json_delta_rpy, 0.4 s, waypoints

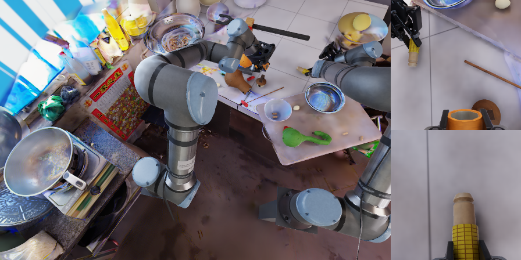R 746 -359 23, 25 51 -82, 90 -43 1, 29. L 629 -105 167, 19 -51 -84, -83 38 -42, 35. Camera -108 3 973, 38 19 -91, 21 -97 -11

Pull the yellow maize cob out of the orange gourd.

{"right": {"position": {"x": -11.9, "y": 7.6, "z": 40.0}, "rotation": {"roll": 0.0, "pitch": 0.5, "yaw": -0.1}, "grip": 0.53}, "left": {"position": {"x": 0.1, "y": 0.0, "z": 0.0}, "rotation": {"roll": -0.1, "pitch": 0.2, "yaw": 0.2}, "grip": 0.00}}
